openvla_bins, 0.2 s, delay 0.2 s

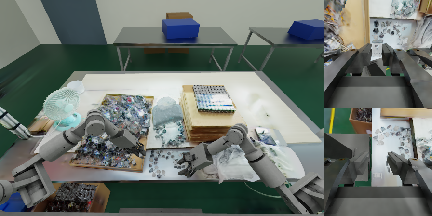R 97 317 742, -52 60 61, 0 -71 70, 43. L -117 254 782, 45 64 62, 89 -30 -34, 21. Base. Camera 851, 1 -71 -71

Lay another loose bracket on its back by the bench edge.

121 124 124 128 115 140 166 133 129 122 127 143 115 54 128 128 128
